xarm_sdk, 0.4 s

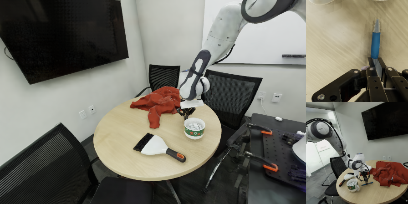R 561 -125 24, 0 0 -100, 78 62 0, 10. Camera 295 570 570, 54 -69 -47, -82 -56 -11
arm.set_servo_cartesian([560.7, -124.9, 24.2, 179.9, 0.1, 128.5])
arm.set_gripper_position(98)

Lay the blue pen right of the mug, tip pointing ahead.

arm.set_servo_cartesian([537.3, -142.6, 63.7, 180.2, 0.2, 99.7])
arm.set_gripper_position(6)
